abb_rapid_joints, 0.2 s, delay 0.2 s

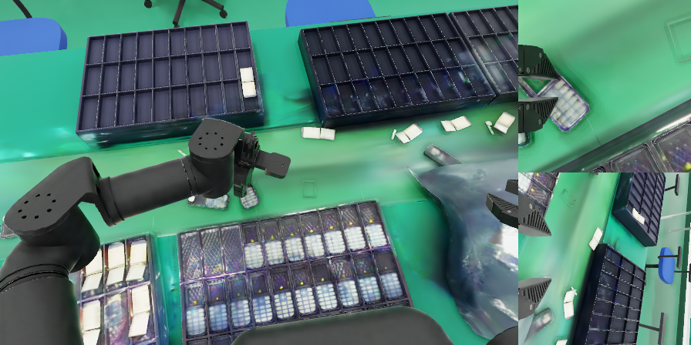R joints 27 -20 -75 -154 1 74 96, 262 -445 269, 73 32 -60, 38 -93 -3, 52. L joints 104 155 84 -96 -5 46 -75, 435 40 21, 0 0 -100, -89 46 0, 22. Camera 155 36 782, 39 -5 -92, -14 -99 0
T_ROB_R: MoveAbsJ [26.5,-19.6,-74.6,-154.2,1.0,74.5,95.7], vmax, fine, tool0;
T_ROB_R: g_MoveTo 52.3;
T_ROB_L: MoveAbsJ [103.6,154.7,84.0,-95.5,-5.4,45.5,-74.8], vmax, fine, tool0;
T_ROB_L: g_MoveTo 22.1;

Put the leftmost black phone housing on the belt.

T_ROB_R: g_MoveTo 52.1;
T_ROB_L: MoveAbsJ [104.0,154.9,83.9,-95.1,-5.5,45.5,-74.4], vmax, fine, tool0;
T_ROB_L: g_MoveTo 36.9;
